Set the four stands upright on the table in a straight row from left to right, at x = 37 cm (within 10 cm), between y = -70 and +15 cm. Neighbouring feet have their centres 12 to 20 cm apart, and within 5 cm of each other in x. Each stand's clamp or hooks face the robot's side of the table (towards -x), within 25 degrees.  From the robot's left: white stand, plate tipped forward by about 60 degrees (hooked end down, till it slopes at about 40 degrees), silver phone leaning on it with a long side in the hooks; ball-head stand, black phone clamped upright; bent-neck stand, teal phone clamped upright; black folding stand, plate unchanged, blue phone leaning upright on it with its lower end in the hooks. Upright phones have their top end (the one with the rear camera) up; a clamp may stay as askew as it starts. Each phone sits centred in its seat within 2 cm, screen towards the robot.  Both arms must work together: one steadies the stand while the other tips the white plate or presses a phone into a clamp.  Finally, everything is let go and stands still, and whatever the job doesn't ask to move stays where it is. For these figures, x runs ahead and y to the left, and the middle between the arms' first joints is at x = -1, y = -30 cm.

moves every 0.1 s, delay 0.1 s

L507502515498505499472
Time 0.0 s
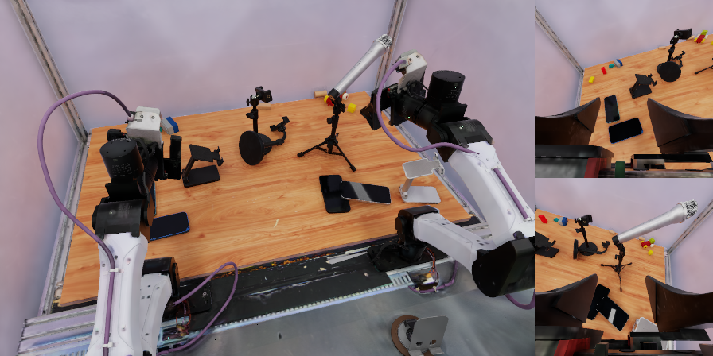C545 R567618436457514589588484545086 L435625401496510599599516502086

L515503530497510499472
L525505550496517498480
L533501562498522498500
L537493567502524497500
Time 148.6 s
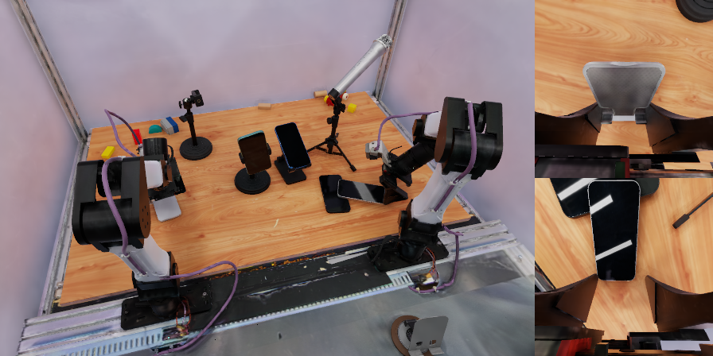C545 R584689426445583513520498598085 L423684419472574561591500542066

R500513491498499498500
R500513491497499498500
R500513491497499498500
R501513491497499498500
R501513491497498498500
R501513491497498497500
R501513491497498497500
R501513491497498498500
R501513491497498498500
R501513491497498498500
R501513491497498497500
R503509490497499497500
R506505489497500498500
R504508490497500498500
R502511491498500497500
R500513492498499497500
R500513492498500497500
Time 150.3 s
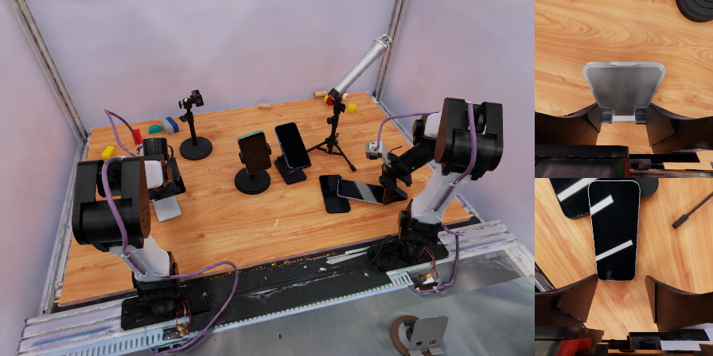C545 R584689426445582514520497598085 L423684419472574561591500542066

R501513491497500498500
R501513491497499498500
R501513491497499497500
R501513491497499497500
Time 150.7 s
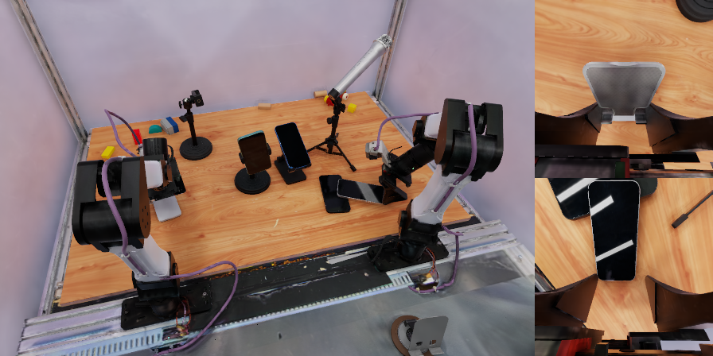C545 R584689426445582514522497598085 L423684419472574561591500542066

R501513491497499497500
R501513491497499497500
R501513491497498497500
R501513490497498497500
R501513491497498497500
R501513491497498497500
R501513490497498497500
R501513490497498497500
R501513491497498497500
R501505494498499498500
R501497497499499499500
R499494497
R497491498
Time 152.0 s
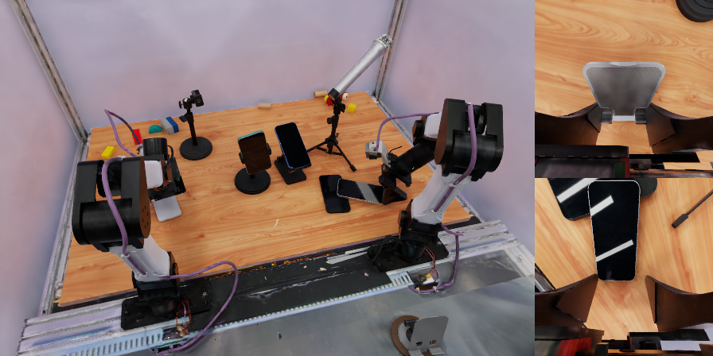C545 R584689426445582514522497598085 L423684419472574561591500542066

R495492496499500498500
R494492495
R495492494498501497500
R498495494497502497500
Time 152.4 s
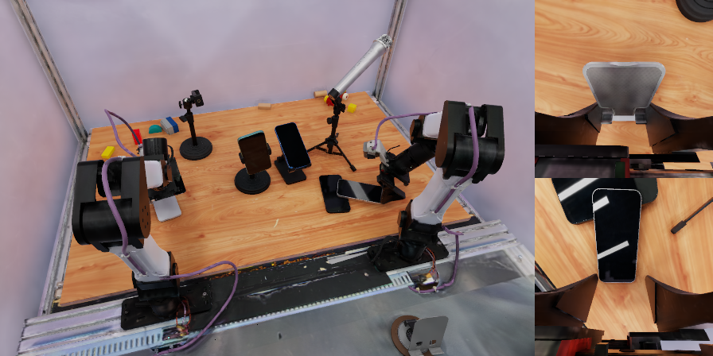C545 R581687426445582515520496598085 L423684419472574561591500542066

R500498493496502498500
R503499494497502498500
R503498495497502497500
R503498495497501497500
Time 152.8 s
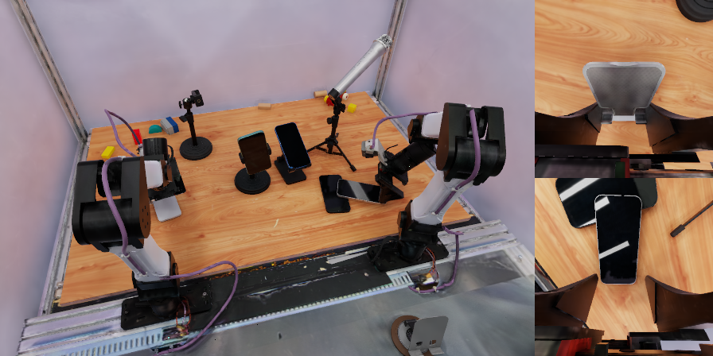C545 R581687425445582514520497598085 L423684419472574561591500542066

R503499495498501497500
R503498496
R502498498
R501499499
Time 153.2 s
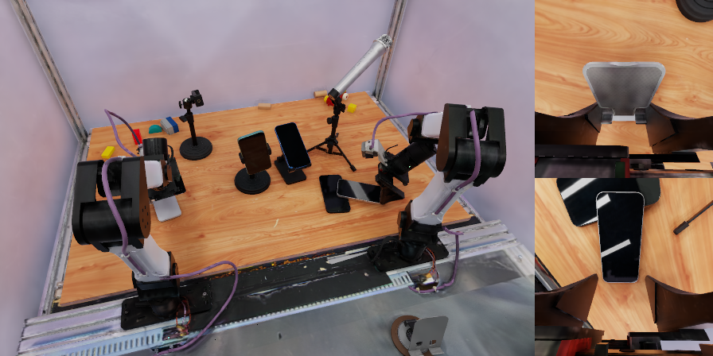C545 R581687424447584513521498598085 L423684419472574561591500542066

hold
hold
hold
hold
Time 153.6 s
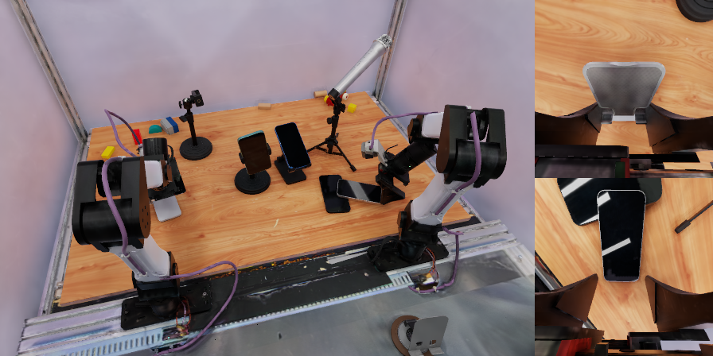C545 R581687424448584513521499598085 L423684419472574561591500542066

R500502500
R499504498499500501500
R499506498
R499508497
R499510497
R499512497
R499513497
R499514498
R499513499
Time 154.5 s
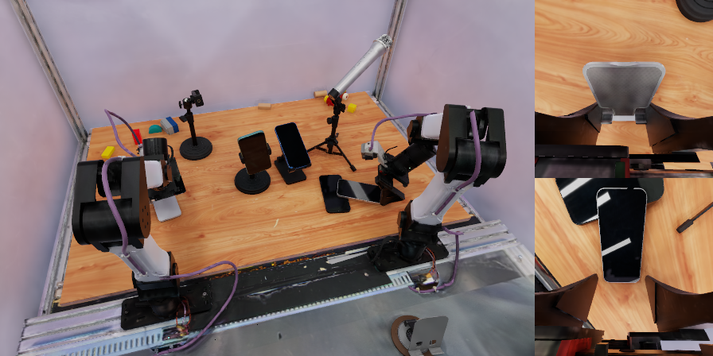C545 R581688424447584512521499598085 L423684419472574561591500542066

R499513500
R499511499
R499509498
R499508497
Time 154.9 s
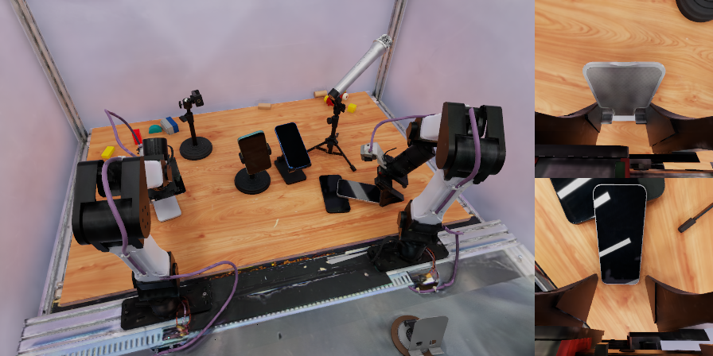C545 R582690424448584513521499598085 L423684419472574561591500542066

R499507497
R499507497
R499507496
R499506497
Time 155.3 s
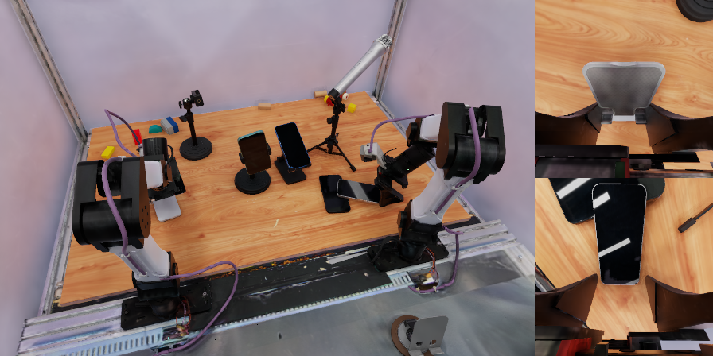C545 R582691424447584513521499598085 L423684419472574561591500542066

R499504499
hold
hold
hold
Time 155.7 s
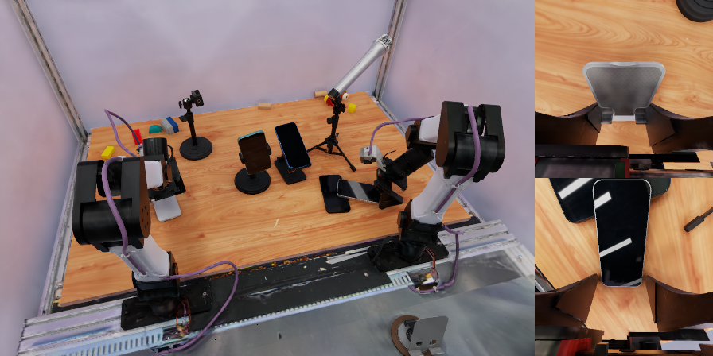C545 R581692424447584512521499598085 L423684419472574561591500542066

hold
hold
L500500500500500500520
R499501499 L501500500500500500520
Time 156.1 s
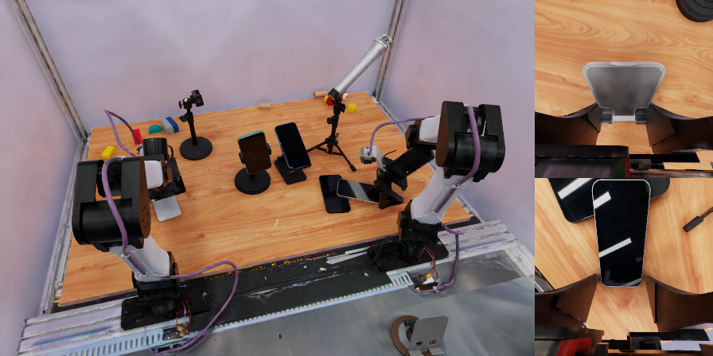C545 R581692424447584512521499598085 L423684419472574561591500542066

R499501499500500500460 L501500500500500500519
R499500499500500500460 L499496506503500501500
R500500501500500500460 L499493510505500501500
R501500501501500500460 L499493511506500501500
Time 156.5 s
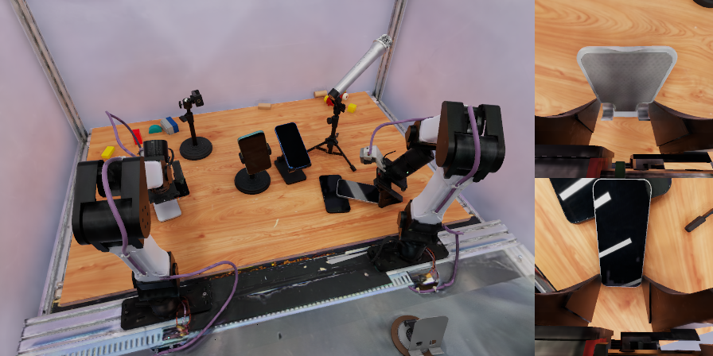C545 R581692423447584512522500598071 L424685417473577558591501541085

R501500501501500500460 L499493510506500501500
R501500501500500500460 L499494509505500501500
L502488499503500501500
L506482490
